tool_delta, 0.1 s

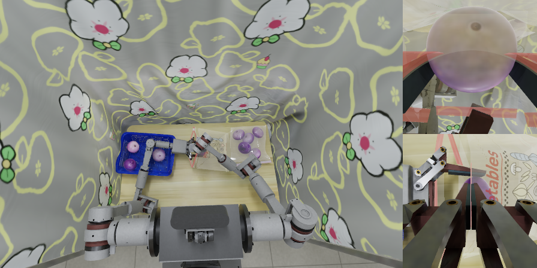R -11 1173 364, 2 94 34, 100 -2 -3, 1. L 10 1232 358, 97 22 -7, 7 0 100, 77. Camera 1347, 0 94 35, 100 0 0

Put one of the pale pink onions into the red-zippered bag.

R499499498500500500499 L495500495500491500501
